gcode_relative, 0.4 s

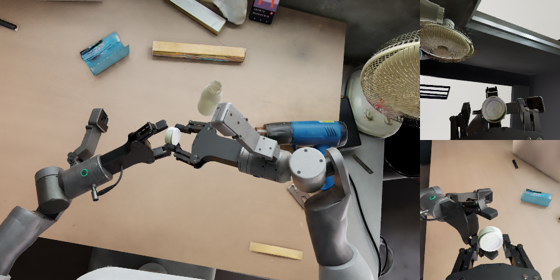R 341 19 450, 17 88 -44, 97 -22 -7, 36. L 345 37 442, 56 -79 26, 16 41 90, 71. Camera 154 29 1127, 28 -10 -95, 17 -97 15

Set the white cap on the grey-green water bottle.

T1 G91 G1 X16.2 Y-24.8 Z1.6 A-7.4 B-1.3 C4.9 S0.0
T2 G91 G1 X-26.4 Y39.3 Z-15.7 A1.1 B-1.6 C-0.1 S71.9
